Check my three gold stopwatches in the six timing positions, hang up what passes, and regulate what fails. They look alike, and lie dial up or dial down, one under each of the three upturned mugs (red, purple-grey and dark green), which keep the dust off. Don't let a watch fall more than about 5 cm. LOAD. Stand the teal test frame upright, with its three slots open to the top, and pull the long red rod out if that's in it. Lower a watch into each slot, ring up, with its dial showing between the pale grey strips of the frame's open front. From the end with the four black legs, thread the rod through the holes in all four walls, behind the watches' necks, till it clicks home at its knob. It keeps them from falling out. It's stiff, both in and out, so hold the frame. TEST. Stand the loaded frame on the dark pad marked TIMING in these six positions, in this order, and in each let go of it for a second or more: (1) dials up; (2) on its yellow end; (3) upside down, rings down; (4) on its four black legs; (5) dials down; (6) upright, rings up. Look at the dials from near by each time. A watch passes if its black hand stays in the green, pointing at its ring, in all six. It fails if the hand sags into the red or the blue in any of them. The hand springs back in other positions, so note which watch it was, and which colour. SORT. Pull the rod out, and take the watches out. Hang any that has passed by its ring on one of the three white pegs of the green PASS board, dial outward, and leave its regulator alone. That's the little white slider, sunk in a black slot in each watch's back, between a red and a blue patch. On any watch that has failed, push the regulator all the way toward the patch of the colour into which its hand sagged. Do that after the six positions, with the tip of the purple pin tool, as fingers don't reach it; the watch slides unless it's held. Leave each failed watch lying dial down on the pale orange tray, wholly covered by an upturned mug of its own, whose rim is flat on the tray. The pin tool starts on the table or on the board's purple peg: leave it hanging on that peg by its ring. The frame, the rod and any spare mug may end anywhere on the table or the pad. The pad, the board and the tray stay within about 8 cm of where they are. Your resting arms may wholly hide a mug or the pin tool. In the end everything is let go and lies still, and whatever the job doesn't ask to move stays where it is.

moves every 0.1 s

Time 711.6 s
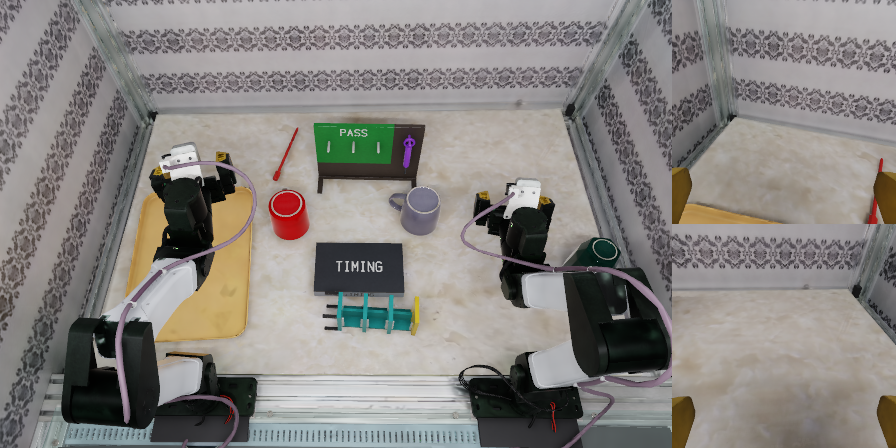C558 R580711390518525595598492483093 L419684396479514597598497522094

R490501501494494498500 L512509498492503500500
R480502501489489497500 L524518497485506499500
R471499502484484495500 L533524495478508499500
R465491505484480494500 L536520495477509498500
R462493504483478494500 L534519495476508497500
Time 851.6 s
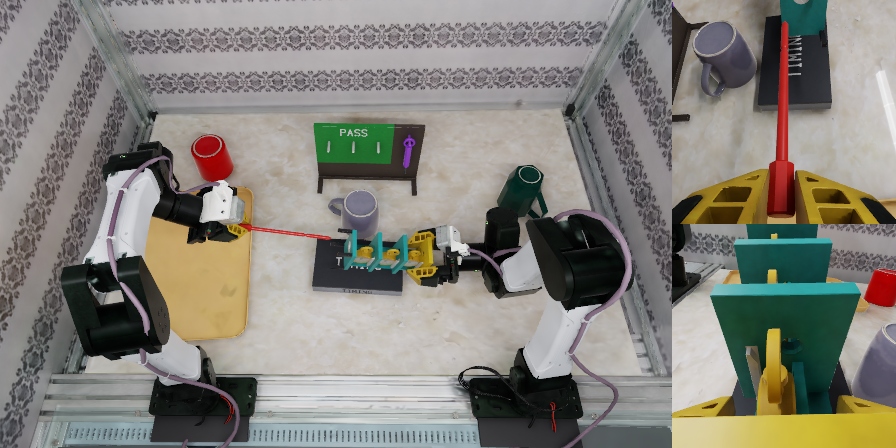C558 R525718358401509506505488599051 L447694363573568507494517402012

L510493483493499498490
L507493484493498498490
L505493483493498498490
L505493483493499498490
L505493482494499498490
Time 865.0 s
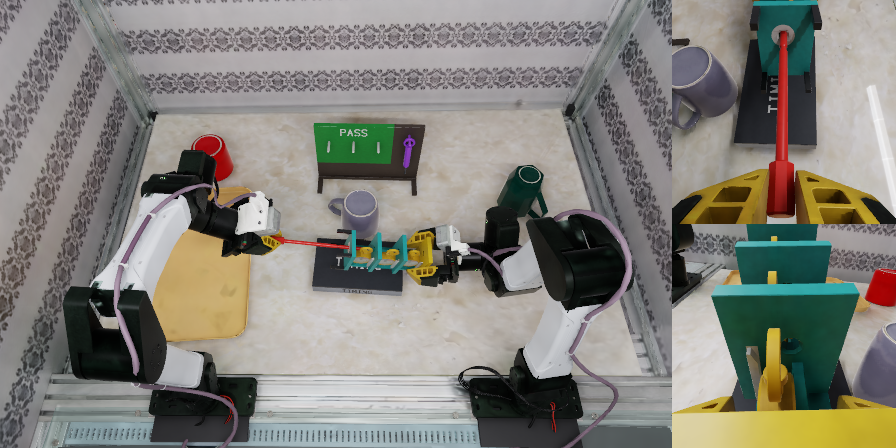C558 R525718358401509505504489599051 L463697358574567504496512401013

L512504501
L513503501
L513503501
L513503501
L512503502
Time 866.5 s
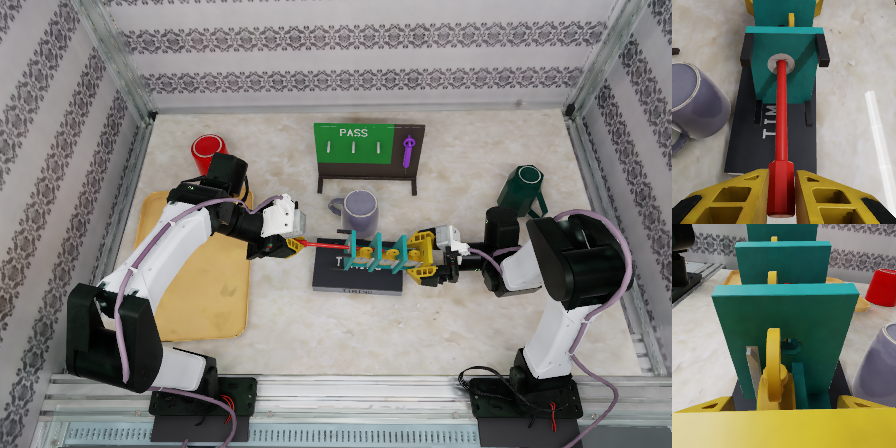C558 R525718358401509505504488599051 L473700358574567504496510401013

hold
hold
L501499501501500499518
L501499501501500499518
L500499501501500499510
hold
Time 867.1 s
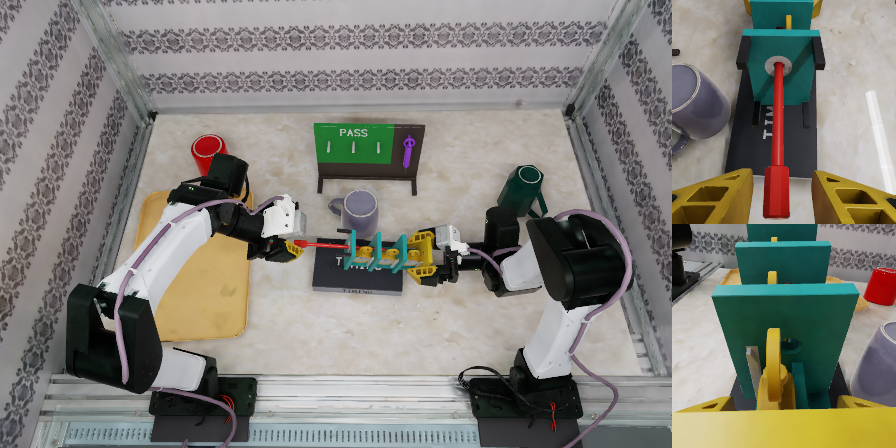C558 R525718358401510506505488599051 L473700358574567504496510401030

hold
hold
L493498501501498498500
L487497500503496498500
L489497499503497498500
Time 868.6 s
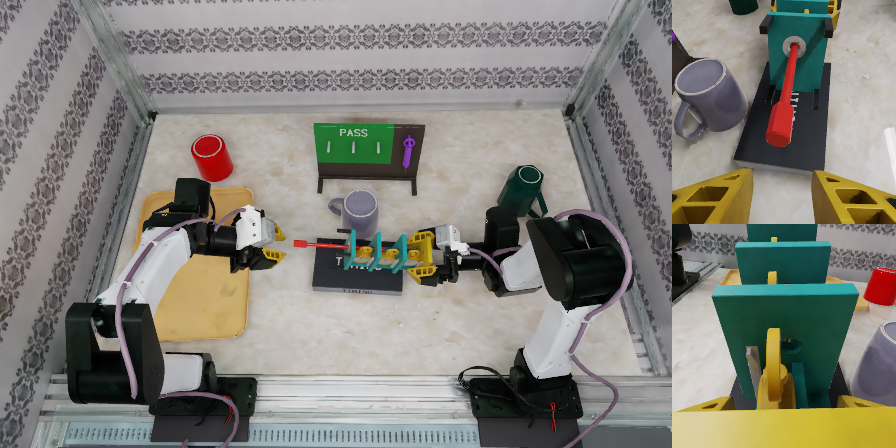C558 R525718358401510506505488599051 L464703358586549515509514401030

L501493501504503495500
L501496500503502497500
L500497500502502497500
L500497500502501498500
hold
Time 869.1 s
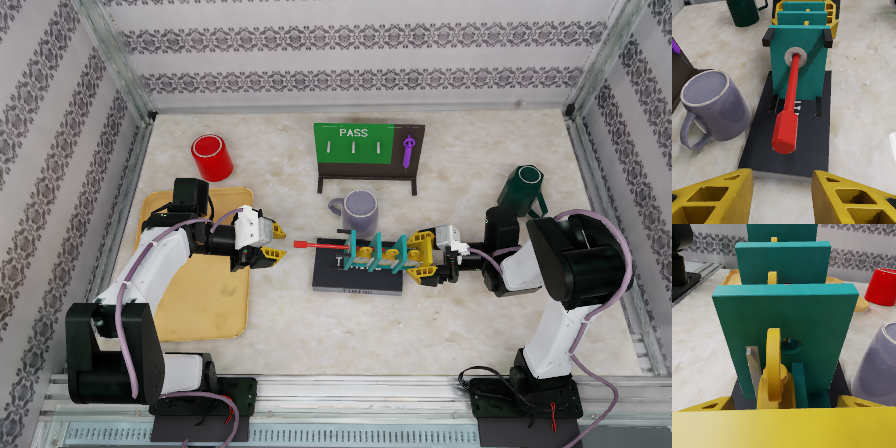C558 R525718358401510506504488599051 L465701358587546515508517402030

hold
hold
hold
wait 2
L504503501499502500500
L508504501498504500500
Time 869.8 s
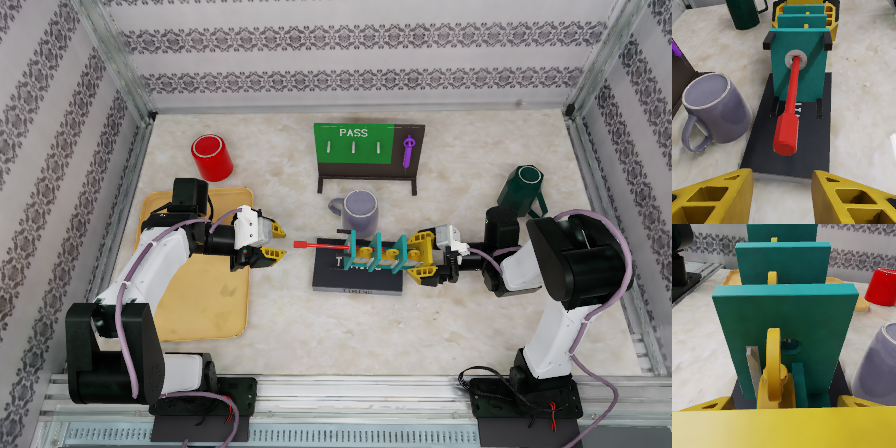C558 R525718358401510505504488599051 L465701358588546515507517402030

L511505501497505500500
L512505502497505500500
L513501503498506500500
L512499504499505500500
L510497505499504500500
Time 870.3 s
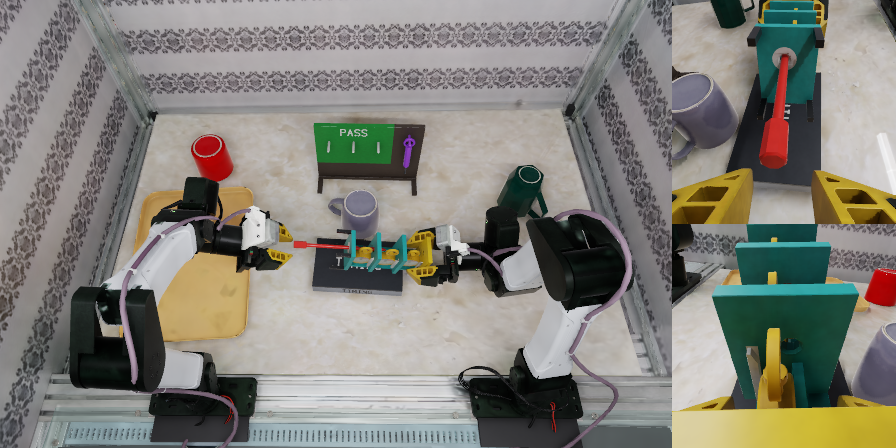C558 R525718358401510505504488599051 L468704357588546508502513401030

L510496505499504500500
L510497506499504500500
L509497505499503500500
L507497504
L505496504
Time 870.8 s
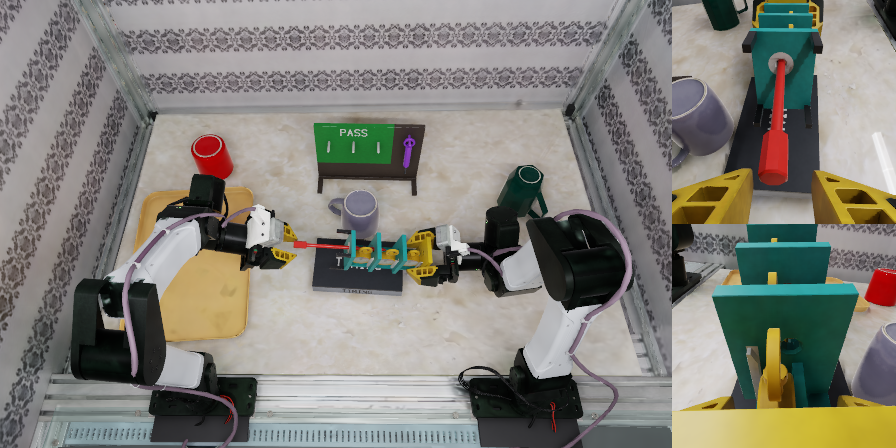C558 R525718358401510505504488599051 L470704357589546505499512401030

L504496504
L504496504
L504496504
L504497504
L502499502
hold
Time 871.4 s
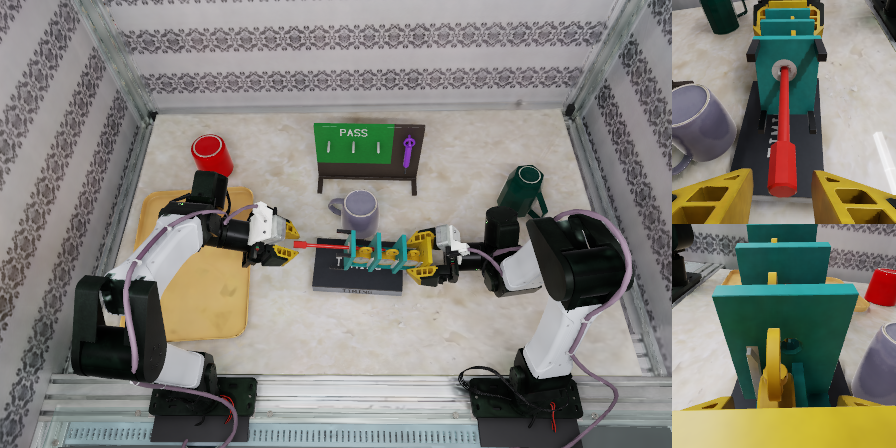C558 R525718358401510505504488599051 L471703358589546504498513401030

hold
hold
L500500501499500500470
L500500500500500500470
L500500500500500500489
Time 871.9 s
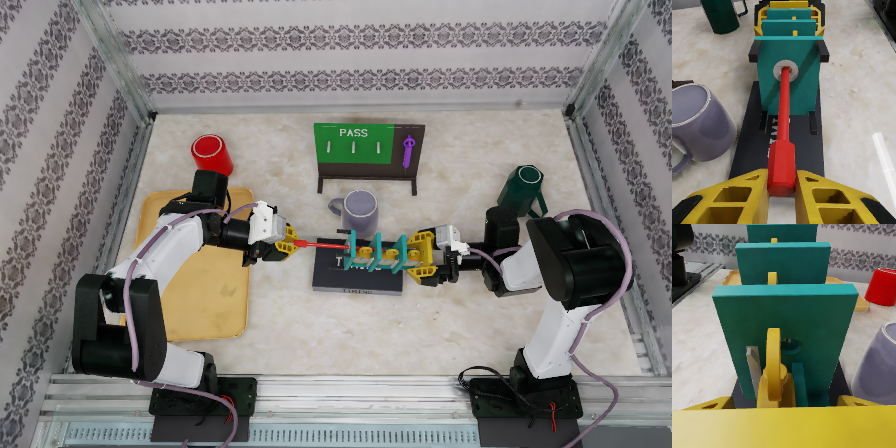C558 R525718358401510505504489599051 L471703359589546504498513401012

L500500499500500500488
L500500499500500500488
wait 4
L503500500
L507500500
L510501500
L512501501
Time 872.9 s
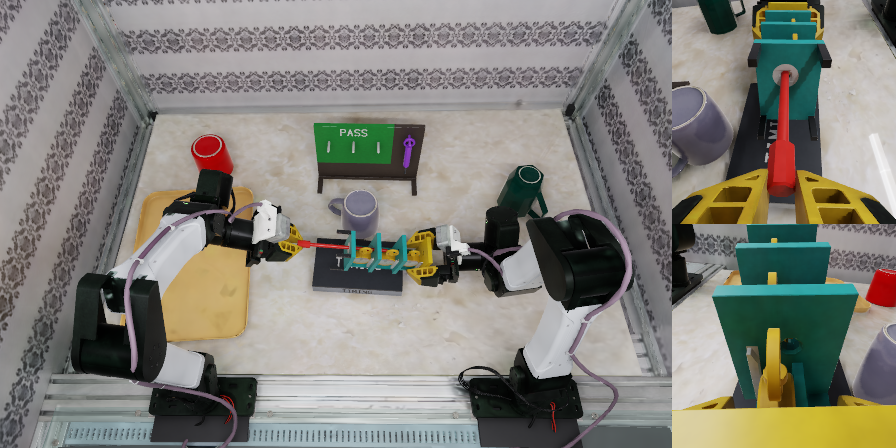C558 R525718358401509505504489599051 L473703358589546503498511401012

L512501502501499499490
L512501502
L511501502
L510500502503499499490
L510500502503499499490
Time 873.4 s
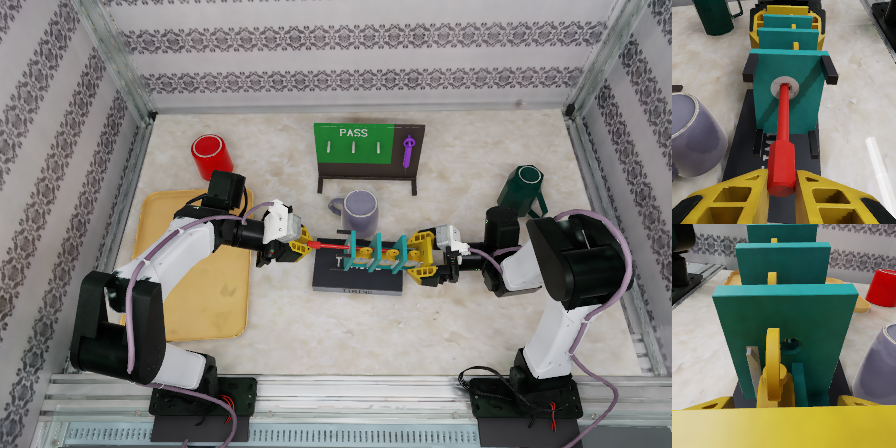C558 R525718358401509505504489599051 L478704358589546502498509400012

L510500502504499499490
L511500503504499499490
L511500502504499499490
L512501501504500499490
L513501501504500499490
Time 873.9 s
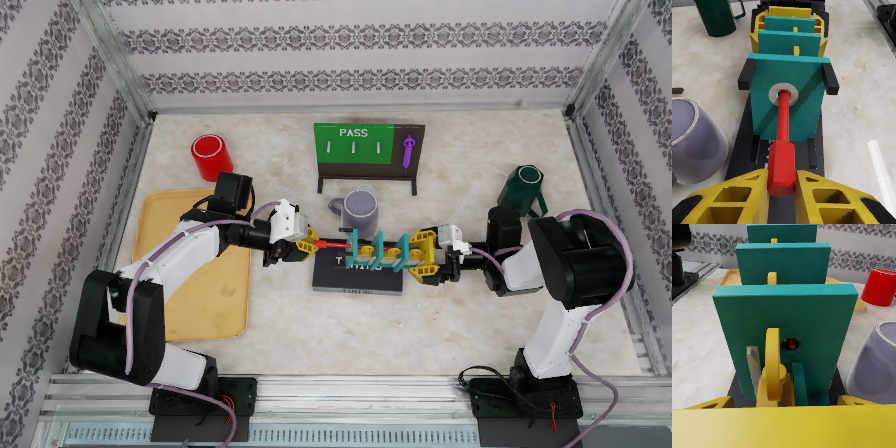C558 R525718359401509507505488599051 L480704359589546503499509400012

R498501498 L515501500504500499490
R497501498 L516502500504500499490
R495501497 L518503499503501500490
R494501496 L519504498503501500490
R493501496 L521505497503502500490
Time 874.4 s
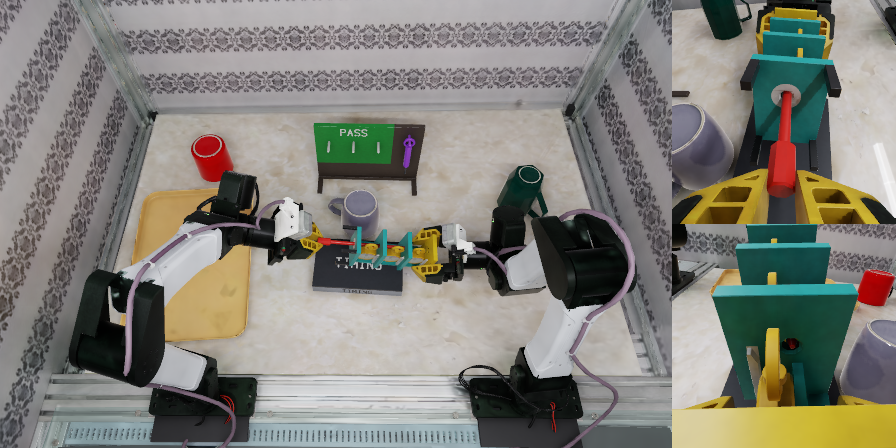C558 R527718360401509508507487599051 L482704360589545506501510401012

R492501495 L523506496503502500490
R490501495 L524507495502502499490
R489501494498497500490 L526507494502503499490
R488500493499497500490 L524507492502504499490
R487500493499496500490 L526507491502505499490
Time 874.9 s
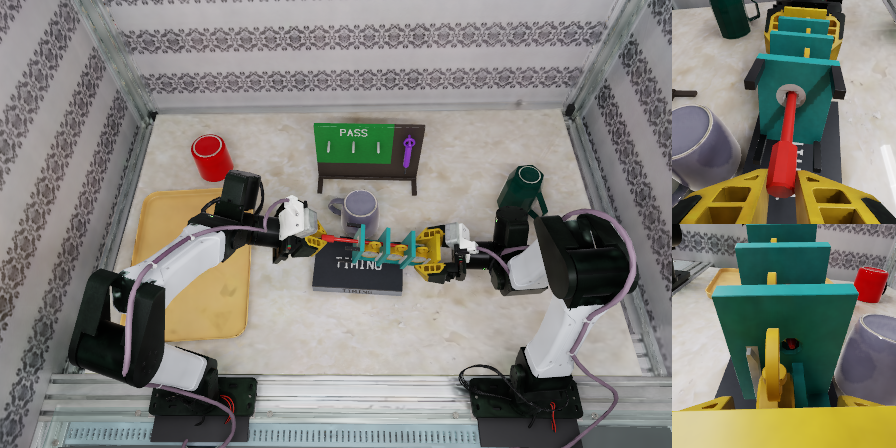C558 R529718360401509510509487599051 L485704362589546508504511401013

R486500492499496500490 L527508490501505499490
R488500494499497500490 L522508493501504499490
R494501498 L512507500
R498502500 L509507502
R499503499 L508507502
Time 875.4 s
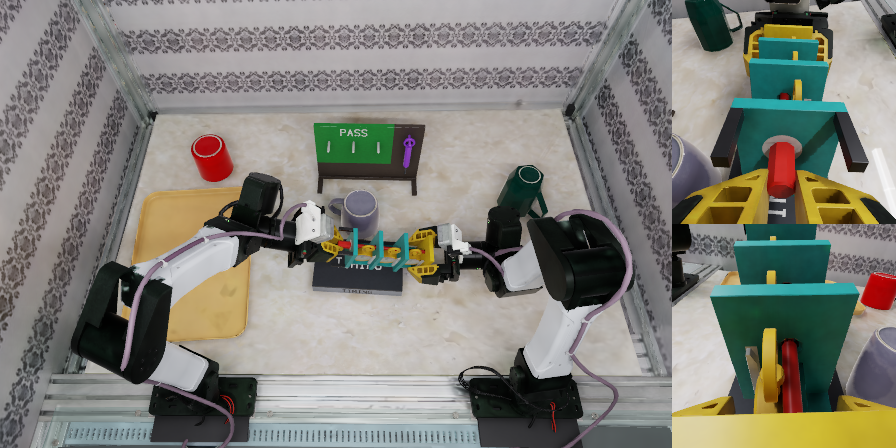C558 R525717359401509506505487599051 L492705359590544503499510401012

R500504499 L505508502
R500504498 L505508502
R500503498 L505507501503500501490
R500503498 L505507501503500501490
R500503498 L505507501503500501490
R500503498 L505507501503500501490
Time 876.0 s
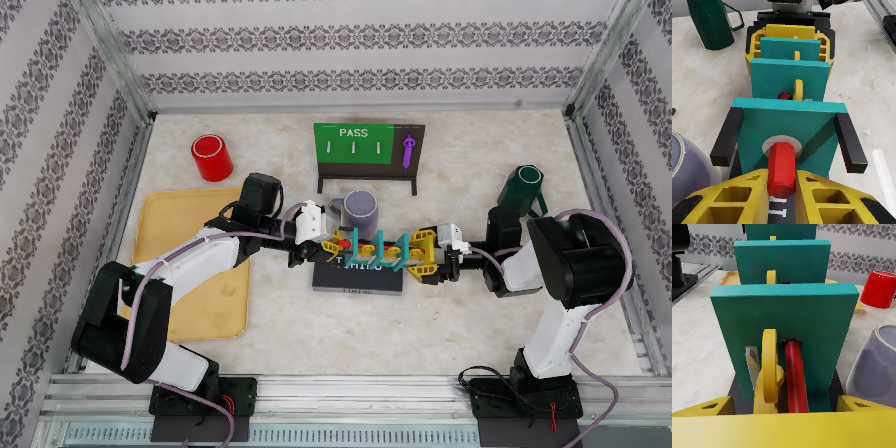C558 R525717359401509507506488599051 L492705359590544504499509400012

R500503498 L505507501503500501490
R500502498 L504506502503500501490
R500502498 L504506502503500501490
R500502499 L504506501503500501490
R500502499 L504506502503500501490
R500502499 L504506502503500501490
R500502499 L504506501503500501490
L504505501503500501490
L504505501503500501490
L504505501503500501490
L504505501503500501490
L499504501503500501490
L494503501503500501490
L495503501503500501490
L495503501
L495503501
L495503501
L495503500
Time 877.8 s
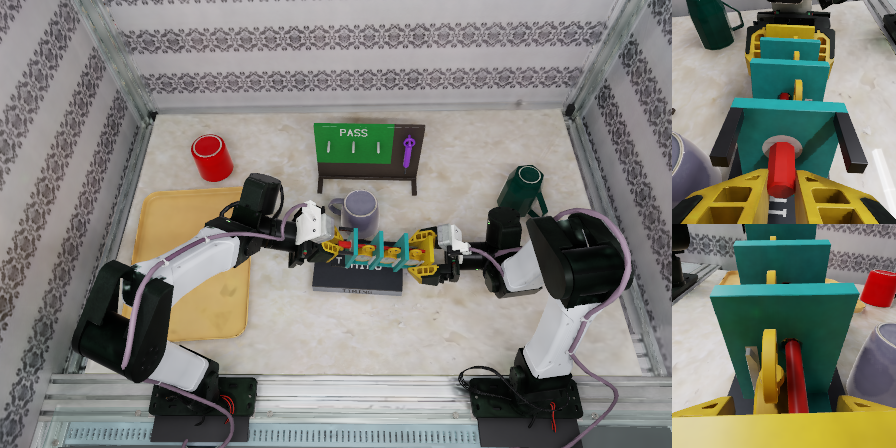C558 R525718359401509507506488599051 L492705359590544504499510400012

L496503500
L496503500
L497503499
L498502499501500500514
L498502499500500500512
